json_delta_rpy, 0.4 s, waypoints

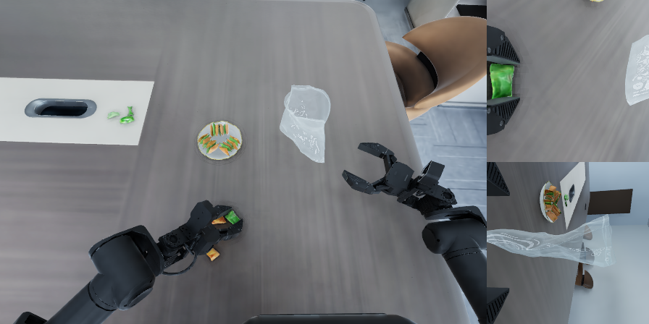R 489 -268 95, 60 79 -16, 80 -60 0, 108. L 326 81 20, 47 -52 -71, -74 -67 0, 44. Camera 161 54 756, 43 -1 -90, -2 -100 0

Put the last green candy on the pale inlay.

{"right": {"position": {"x": 0.1, "y": 0.0, "z": -0.1}}, "left": {"position": {"x": 32.7, "y": 36.2, "z": 48.7}, "rotation": {"roll": -0.6, "pitch": -1.9, "yaw": 5.1}, "grip": 0.00}}
